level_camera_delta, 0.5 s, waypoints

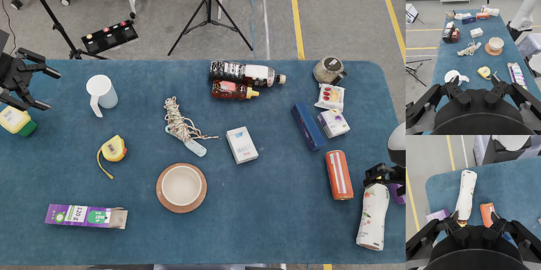R 488 718 128, -11 97 -20, -97 -6 22, 85. L -379 596 352, 64 77 -5, -6 -1 -100, 84. Camera 844, 1 93 36, 100 -1 0

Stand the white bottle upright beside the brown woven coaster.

R531501485499515494500 L500500500500500500501
